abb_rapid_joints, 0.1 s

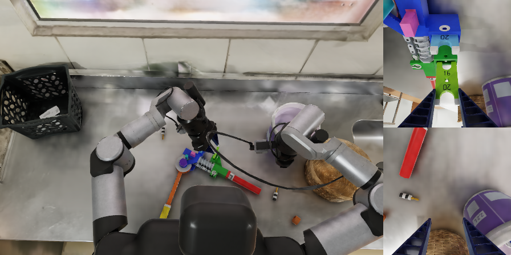R joints -89 -86 68 -110 78 -89 47, 351 -288 152, 0 3 -100, 100 1 0, 48. L joints -88 34 -60 -66 109 82 -25, 388 -62 115, -22 -43 -88, 90 -44 -1, 36. Camera 7 32 1181, 40 0 -92, 3 -100 1
T_ROB_R: MoveAbsJ [-88.9,-86.2,67.7,-110.2,78.0,-89.1,47.2], vmax, fine, tool0;
T_ROB_R: g_MoveTo 48.4;
T_ROB_L: MoveAbsJ [-88.4,33.6,-60.1,-66.1,109.2,81.6,-24.7], vmax, fine, tool0;
T_ROB_L: g_MoveTo 35.6;

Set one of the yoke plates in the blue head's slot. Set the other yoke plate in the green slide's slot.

T_ROB_R: g_MoveTo 48.3;
T_ROB_L: MoveAbsJ [-87.9,33.2,-60.5,-65.8,109.0,81.3,-24.3], vmax, fine, tool0;
T_ROB_L: g_MoveTo 0.0;
